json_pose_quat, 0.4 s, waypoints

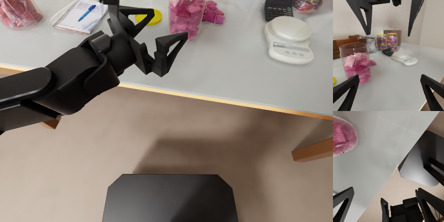R 569 -40 255, 0 0 -100, -94 -35 0, 99. L 504 27 185, 64 -76 9, -77 -64 0, 99. Base. Camera 216 24 357, 49 0 -87, 0 -100 1
{"right": {"position": [0.569, -0.040, 0.255], "rotation": [0.001, -0.821, 0.571, 0.002], "gripper": 0.099}, "left": {"position": [0.504, 0.027, 0.185], "rotation": [0.312, 0.613, -0.284, 0.668], "gripper": 0.099}, "base": [0.000, 0.000, 0.000]}

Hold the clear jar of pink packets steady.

{"base": [0.020, -0.004, 0.008]}
